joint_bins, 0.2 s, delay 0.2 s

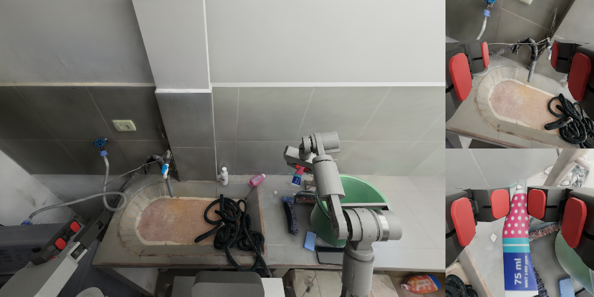R joints -117 -98 -98 51 -7 76 28, 657 -417 248, 44 -32 -84, -52 -85 6, 4. L joints 15 -70 -82 -107 -158 77 -20, 255 507 432, 93 2 -36, 13 -95 29, 106. Camera -46 2 1109, 70 3 -71, 2 -100 -2

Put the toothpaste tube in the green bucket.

144 142 126 128 123 144 112 0 128 128 128 128 128 128 128 255
